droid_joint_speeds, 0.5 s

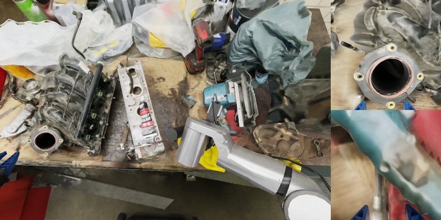R joints -111 -53 99 -95 -77 87 -3, 482 -221 49, 36 -43 -83, -36 -88 30, 32. L joints 44 87 95 -128 101 83 57, 326 391 264, 71 5 -70, 7 -100 0, 30. Camera 291 -34 756, 35 2 -94, 5 -100 0

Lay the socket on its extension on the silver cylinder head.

[0.01, -0.05, 0.01, -0.03, 0.01, -0.01, -0.02, 0.67, 0.00, 0.00, 0.00, 0.00, 0.00, 0.00, 0.00, 0.70]
